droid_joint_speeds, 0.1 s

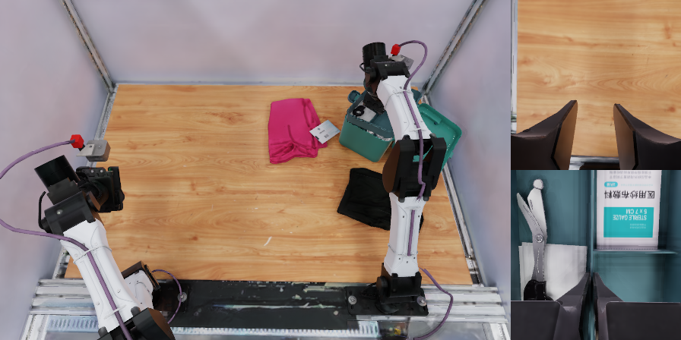R joints 4 131 129 -61 29 31, 522 -335 149, 42 -45 -79, -59 -80 14, 2. L joints 35 47 54 -56 22 24, 202 380 207, 71 3 -70, 3 -100 -1, 37. Camera -170 18 979, 50 2 -87, 2 -100 -1

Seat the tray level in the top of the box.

[-0.06, 0.03, -0.04, 0.15, -0.04, -0.05, 1.00, 0.00, 0.00, 0.00, 0.00, 0.00, 0.00, 0.57]
